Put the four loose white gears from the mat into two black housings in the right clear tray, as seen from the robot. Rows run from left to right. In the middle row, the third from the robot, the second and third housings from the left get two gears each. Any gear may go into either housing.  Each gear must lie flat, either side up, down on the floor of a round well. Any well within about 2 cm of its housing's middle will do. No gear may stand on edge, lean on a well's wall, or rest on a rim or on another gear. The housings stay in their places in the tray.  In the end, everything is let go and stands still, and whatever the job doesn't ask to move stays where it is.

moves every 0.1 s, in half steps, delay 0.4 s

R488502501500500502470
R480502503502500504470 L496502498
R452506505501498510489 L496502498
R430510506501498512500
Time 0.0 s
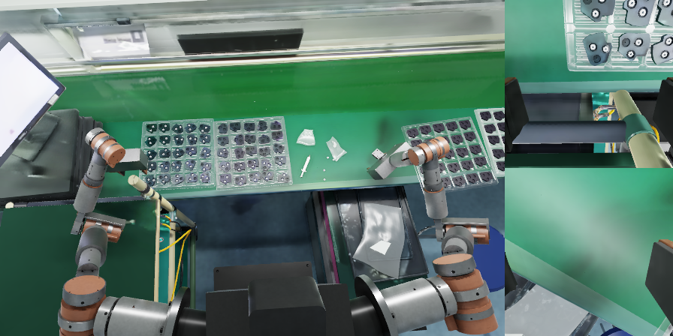C571 R617795356498596527574483565072e655772287 L392780344502600499600498505072e364758293

R405512509503498516500
R389514508503498518500
R394516506503498518500
R399516509503496518500e456514496
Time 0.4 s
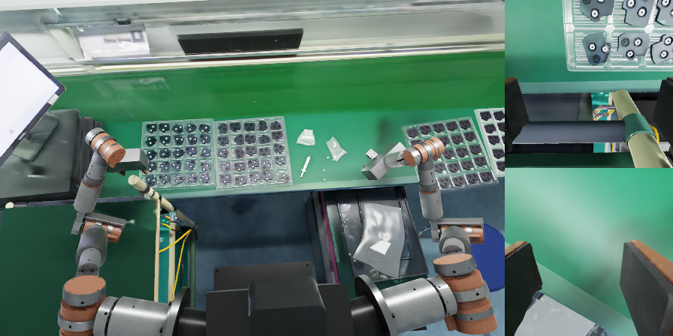C571 R609796356493596528574486566043e651774287 L392780344502600499600498505072e364758293

R415520507503498516500e468512492
R430520506503498514500
R448518503502498508500
R460520502500500504500
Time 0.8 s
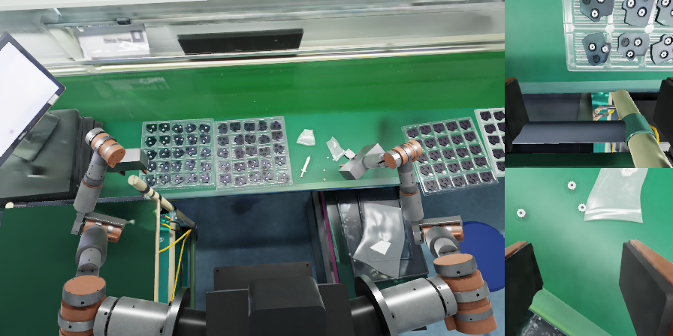C571 R586800358479593531573494568043e638778286 L392780344502600499600498505072e364758293

R474514503
R486510501
R496506502
hold
